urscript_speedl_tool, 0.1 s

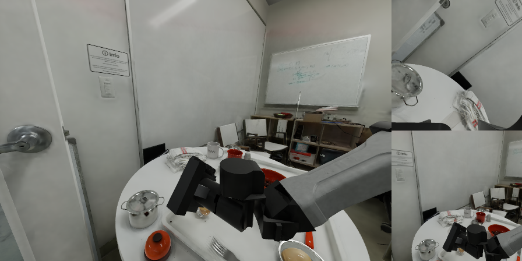R -19 243 346, -72 5 69, 42 -76 50, 69. Camera 400, 1 25 97, 100 -2 0

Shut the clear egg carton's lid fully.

speedl(in_tool([0.004, 0.000, 0.031, -0.10, 0.06, 0.10]), a=5)
rq_move(14)
